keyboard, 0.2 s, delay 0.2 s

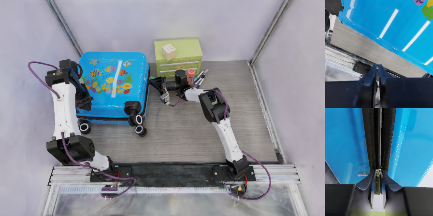R -99 834 649, -100 6 -3, -6 -100 2, 11. L -370 698 410, -16 96 22, 87 3 49, 0. Camera 951, -3 87 50, 100 4 0

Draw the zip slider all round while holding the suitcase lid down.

R> d1 x11 L> a20 f2 w3 k1 e2 j1
